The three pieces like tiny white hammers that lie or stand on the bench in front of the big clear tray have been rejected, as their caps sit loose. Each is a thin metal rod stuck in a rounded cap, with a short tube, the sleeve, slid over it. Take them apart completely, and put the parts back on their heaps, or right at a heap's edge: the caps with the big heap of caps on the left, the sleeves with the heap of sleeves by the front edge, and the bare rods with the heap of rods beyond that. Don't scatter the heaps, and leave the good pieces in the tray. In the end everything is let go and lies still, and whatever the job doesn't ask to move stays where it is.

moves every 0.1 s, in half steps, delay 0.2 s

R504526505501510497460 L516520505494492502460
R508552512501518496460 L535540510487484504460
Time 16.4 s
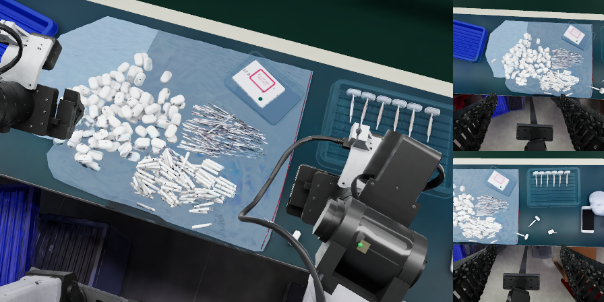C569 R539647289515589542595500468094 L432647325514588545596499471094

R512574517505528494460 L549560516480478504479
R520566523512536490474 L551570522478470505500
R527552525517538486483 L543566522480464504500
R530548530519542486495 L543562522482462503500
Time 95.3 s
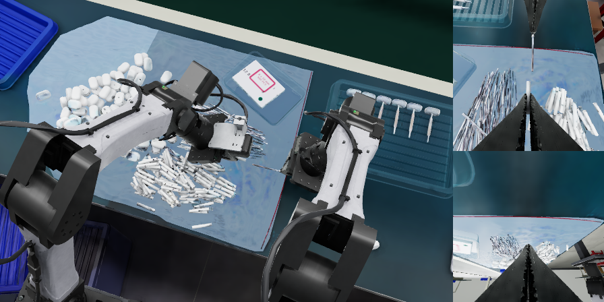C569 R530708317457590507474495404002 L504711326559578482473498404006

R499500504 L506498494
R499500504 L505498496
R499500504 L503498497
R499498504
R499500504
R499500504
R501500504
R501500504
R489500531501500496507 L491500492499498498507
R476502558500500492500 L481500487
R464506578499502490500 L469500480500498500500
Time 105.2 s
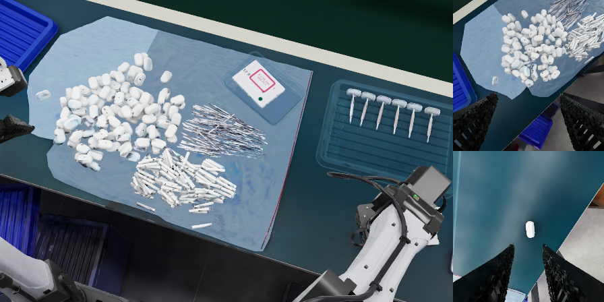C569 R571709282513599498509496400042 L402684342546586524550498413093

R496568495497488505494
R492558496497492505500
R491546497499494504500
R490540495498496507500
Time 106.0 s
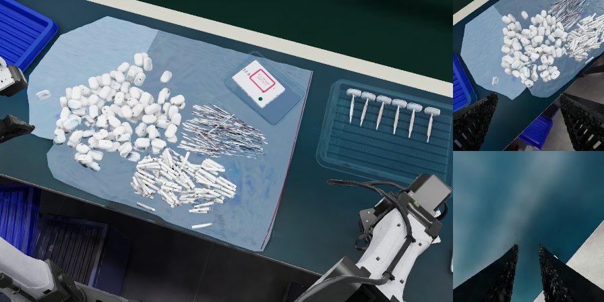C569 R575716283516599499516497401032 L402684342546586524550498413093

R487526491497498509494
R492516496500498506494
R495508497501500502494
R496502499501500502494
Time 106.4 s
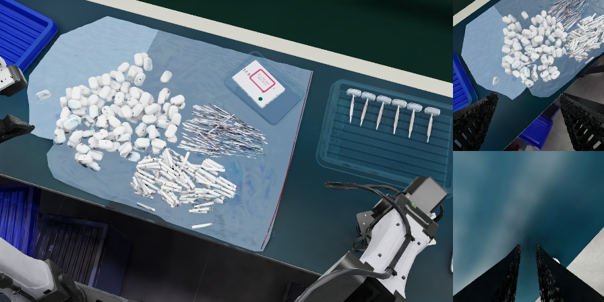C569 R574720281513599497517495402023 L402683342546586524550498413093

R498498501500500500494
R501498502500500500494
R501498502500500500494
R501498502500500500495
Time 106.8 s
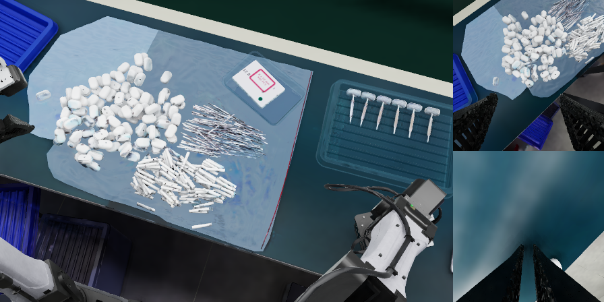C569 R573721281512599497517495402016 L402683342546586524550498413093

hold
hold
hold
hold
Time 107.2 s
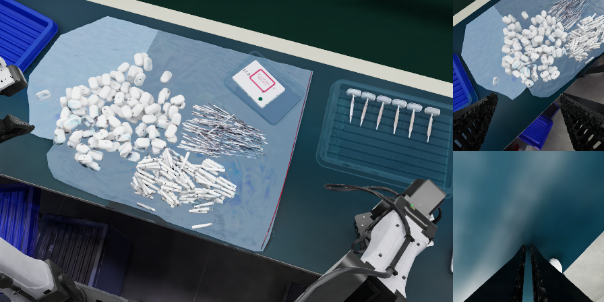C569 R573721281512599497517495402011 L402683342546586524550498413093

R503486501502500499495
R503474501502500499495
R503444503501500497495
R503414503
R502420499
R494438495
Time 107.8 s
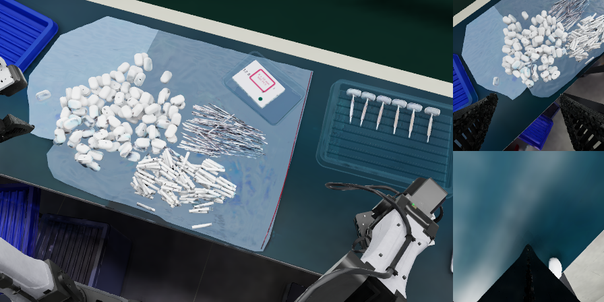C569 R574719282512599498517496402000 L402683342546586524550498413093

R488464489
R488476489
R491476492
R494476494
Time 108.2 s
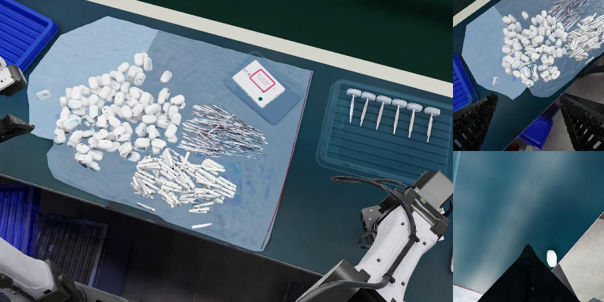C569 R574713282513599498517496402000 L402683342546586524550498413093

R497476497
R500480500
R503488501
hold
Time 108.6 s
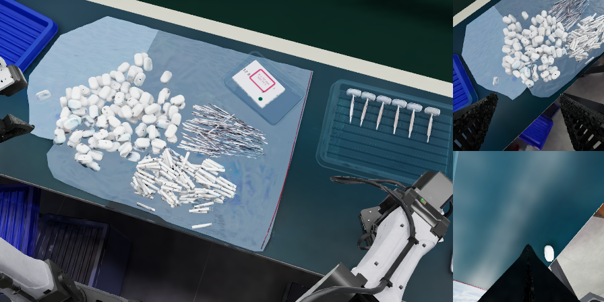C569 R573711282513599498517496402000 L402683342546586524550498413093

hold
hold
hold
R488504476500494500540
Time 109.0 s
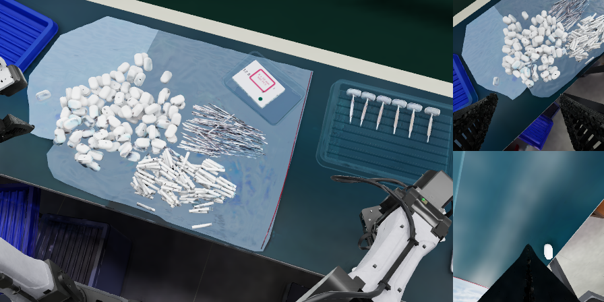C569 R573710282513599498517496402000 L402683342546586524550498413093

R475508453500488500540
R462514430500484500527
R457522423500480500500
R473534454502484499500
R490544482502488499500
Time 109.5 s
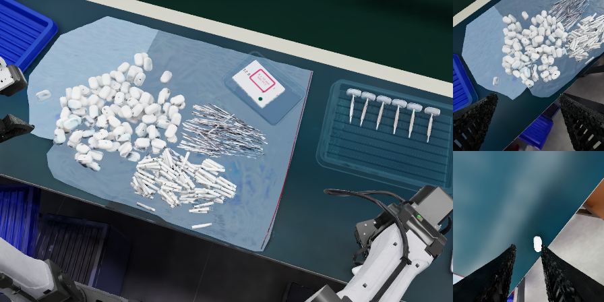C569 R569710273512599497521495402040 L402683342546586524550498413093

R501552504504492499500
R504556507504494499500
R501558504
R501556502
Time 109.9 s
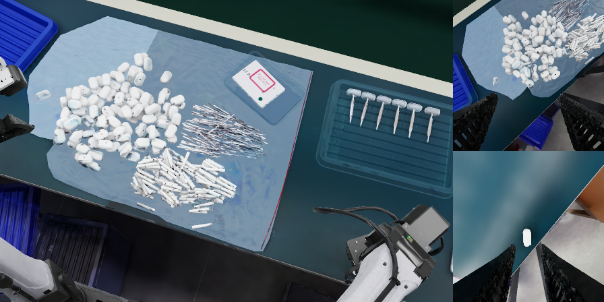C569 R567712269513599498526495404041 L402683342546585524550498413093

R500550500
R498542501
R497538499501500502495
R495534497499500504495
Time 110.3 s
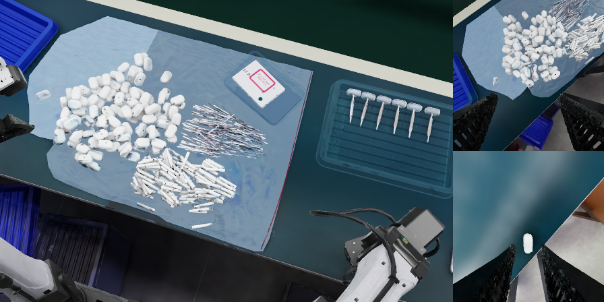C569 R567716269514599499527495404041 L402683342546585524550498413093

R495534497499500504494
R495534497499500504494
R494534495499500504494
R494528495499500504494
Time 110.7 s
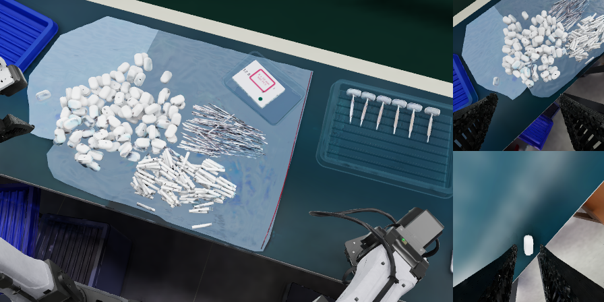C569 R567717270515599500527496404034 L402683342546585524550498413093

R497514499501500502494
R501504504500500500494
R501502502500500500494
R497502499500500500494
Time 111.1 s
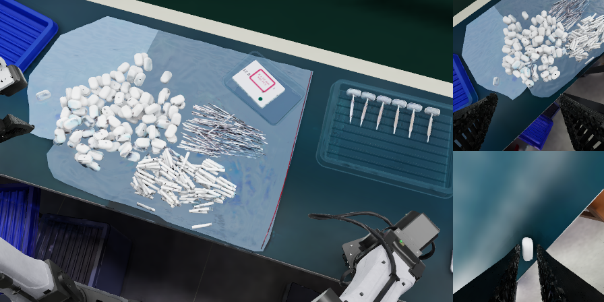C569 R567720269513599499527496404026 L402683342546585524550498413093

R497500499500500500494
R497500499500500500494
R498498501500500500494
R498498501500500500494
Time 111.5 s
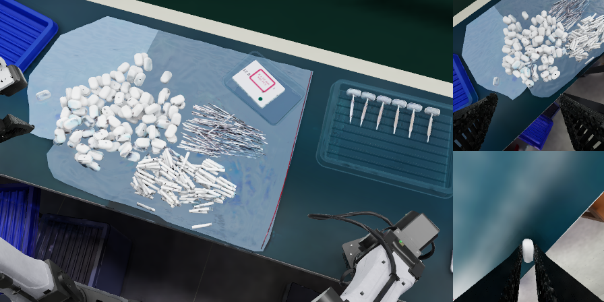C569 R567721269513599500527496404018 L402683342546585524550498413093

R498498501500500500494
hold
hold
hold
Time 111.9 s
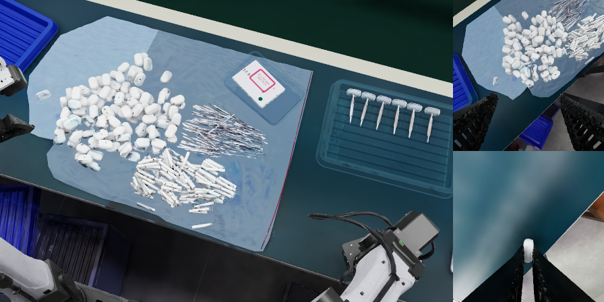C569 R567721269513599500527496404012 L402683342546585524550498413093

hold
R501486502500500500495
R501474504500500500507
R505444509
R506414513
R510420512
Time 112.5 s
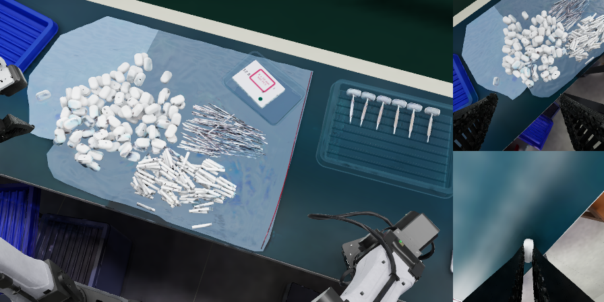C569 R566720269512599499527496404012 L402683342546585524550498413093

R504442505
R491472497
R490482495
R496482499
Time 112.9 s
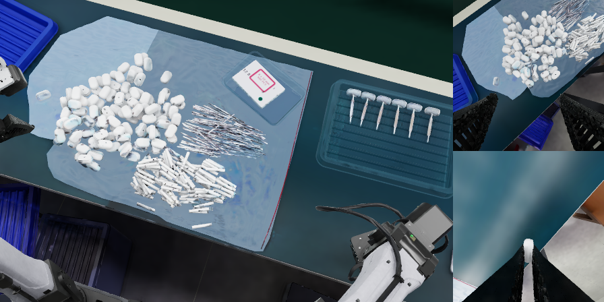C569 R569712271514599501527497404012 L402683342546585524550498413093

R501482504
R504482505
R504488505
R503496501
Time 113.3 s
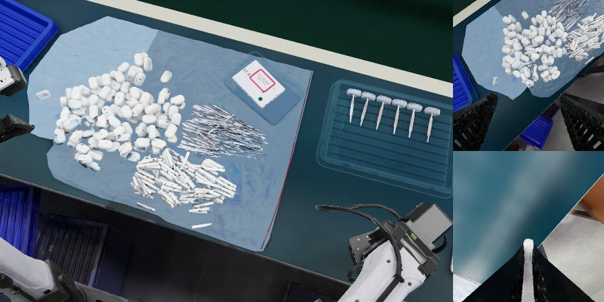C569 R567711270512599499528496404012 L402683342546585524550498413093

hold
hold
hold
R478494517501492497500
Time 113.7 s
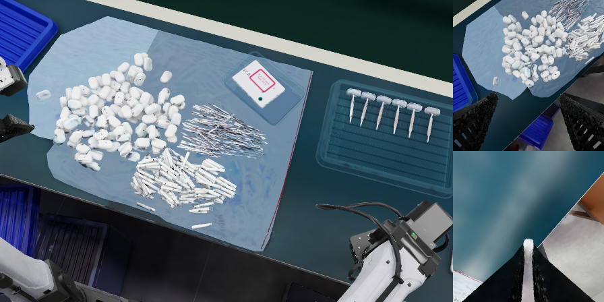C569 R567710271513599500527497404012 L402683342546585524550498413093

R454486533501482496500
R455488531501482496500
R447490525499482496500
R439496519497482499500
R427496522495478497500
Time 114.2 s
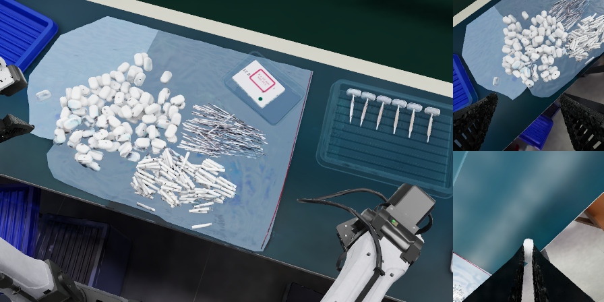C569 R562706278516599505537499407012 L402683342546585524550498413093

R442502510493482498500
R446504508493484498500
R444506509492484496500
R433504519492478494500
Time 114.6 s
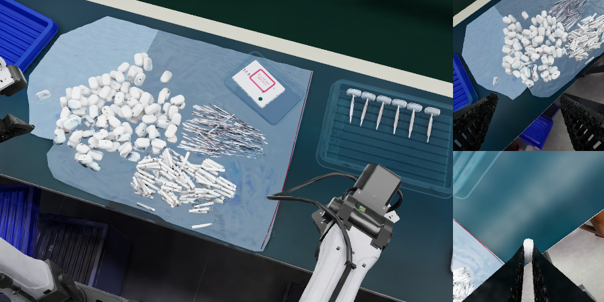C569 R552703285516598510548501412012 L402683342546585524550498413093

R450506509492484494500
R456510507494486494500
R454512512495486491500
R441510525497480490500
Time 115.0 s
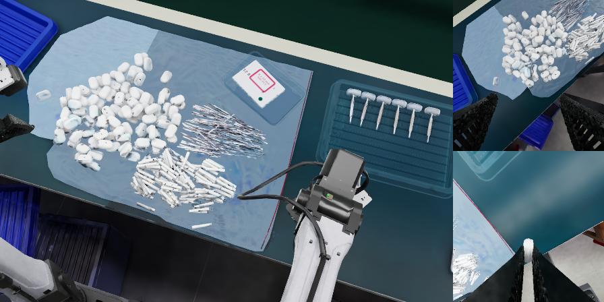C569 R542702290516598512559501419012 L402683342546585524550498413093

R457512517497486490500
R464512519499488490500
R460512527501486489500
R447512539502480487500
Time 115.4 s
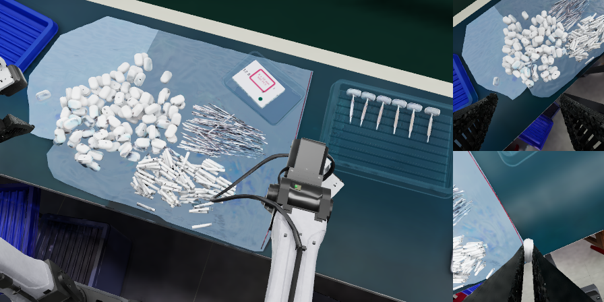C569 R531701295515598514568500427012 L402683342546585524550498413093

R464512532501484489500
R468512539503486489500
R466510552507484487500
R451508565509480487500
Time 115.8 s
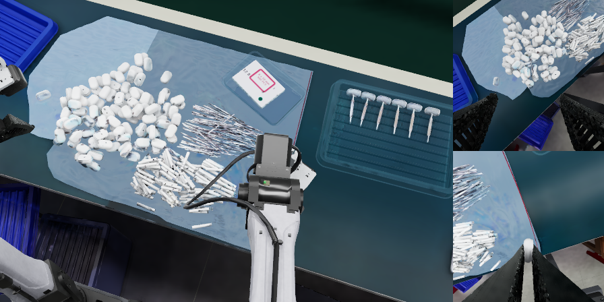C569 R521702298515598515577498436012 L402683342546585524550498413093

R465506557509484489500
R468506558510486491500
R462508560510484491500
R449508570511478488500
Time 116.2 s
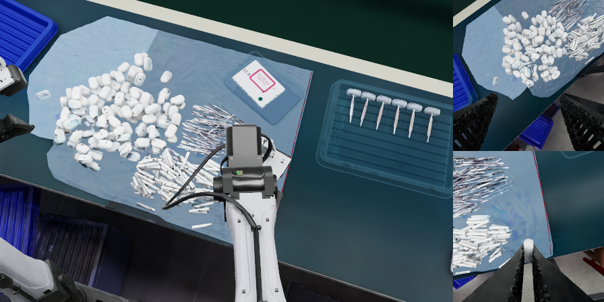C569 R512702303515597519583498445012 L402683342546585524550498413093

R460510559510484491500
R461508558512484490500
R458508561512482490500
R445508572514476490500
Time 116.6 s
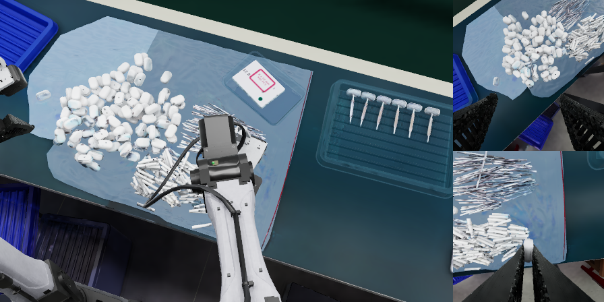C569 R503702309514596523589498455012 L402683342546585524550498413093

R458510561512480490500
R460510561512480490500
R457510564512478490500
R441510575514472490500
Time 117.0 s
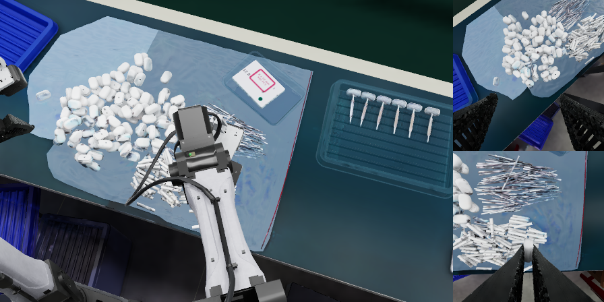C569 R494701315512596527593499463012 L402683342546585524550498413093

R454510560512476490500
R454512560512476490500
R452512563512474490500
R437512574514470490500
